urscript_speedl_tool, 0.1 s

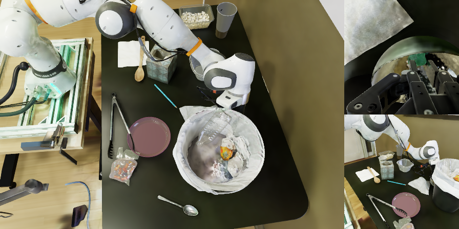R 242 957 396, -2 88 -47, 99 -3 -10, 21. Camera 994, 0 89 45, 100 0 0

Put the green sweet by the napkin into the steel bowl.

speedl(in_tool([-0.001, 0.000, -0.025, 0.00, 0.00, 0.00]), a=5)
rq_move(183)
